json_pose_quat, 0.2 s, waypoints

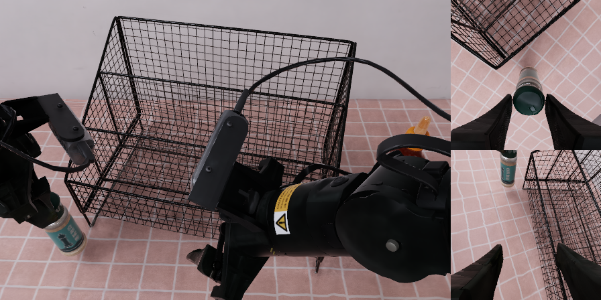R 245 33 152, 39 56 -74, 91 -35 21, 63. L 289 243 139, 3 -10 -99, -81 -59 3, 38. Camera 26 12 510, 69 1 -73, 0 -100 -2
{"right": {"position": [0.245, 0.033, 0.152], "rotation": [0.115, -0.745, -0.559, -0.345], "gripper": 0.063}, "left": {"position": [0.289, 0.243, 0.139], "rotation": [0.035, 0.891, -0.452, 0.037], "gripper": 0.038}}

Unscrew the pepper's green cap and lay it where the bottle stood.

{"right": {"position": [0.230, 0.037, 0.147], "rotation": [0.131, -0.721, -0.547, -0.405], "gripper": 0.070}, "left": {"position": [0.270, 0.207, 0.150], "rotation": [0.066, 0.911, -0.402, 0.062], "gripper": 0.000}}
